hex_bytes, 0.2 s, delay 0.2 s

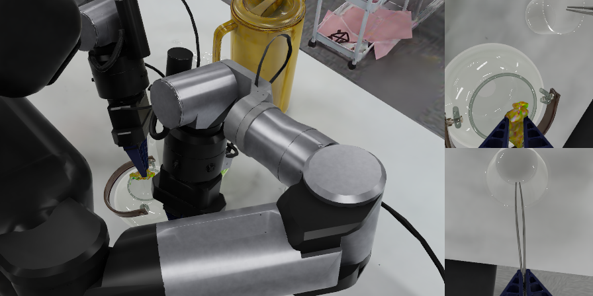R -64 791 447, -11 98 -18, 85 0 -53, 5. L -140 808 603, 22 88 -41, -9 -40 -91, 14. Camera 946, 0 78 63, 100 0 0

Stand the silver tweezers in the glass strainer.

84D7FF8907FE7F5804FFF7D57C88707FD7F9800DF5
